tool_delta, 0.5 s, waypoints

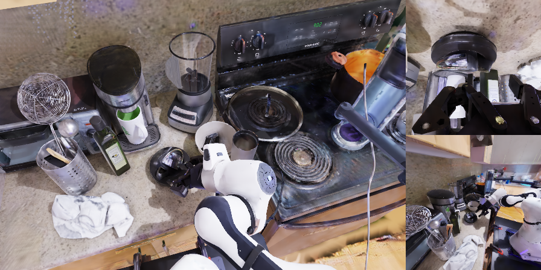R -87 736 391, -66 65 38, -49 0 -87, 62. Camera 832, 0 80 60, 100 0 0

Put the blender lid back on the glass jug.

R497494505500497500499
